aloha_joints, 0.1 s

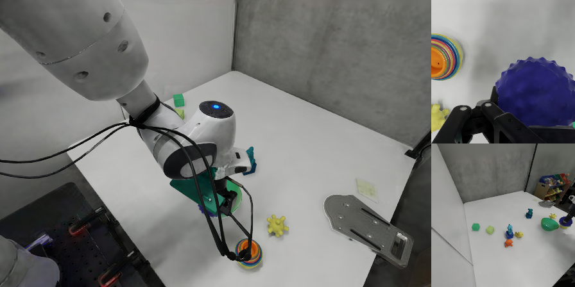R joints -29 19 9 -140 -8 157 -20, 457 -151 158, -2 1 -100, -15 99 1, 76. Camera 195 -399 750, 53 49 -69, 69 -72 2
[-0.499, 0.332, 0.158, -2.436, -0.141, 2.744, -0.348, 0.87]

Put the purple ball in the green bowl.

[-0.436, 0.389, 0.159, -2.313, -0.151, 2.692, -0.271, 0.41]
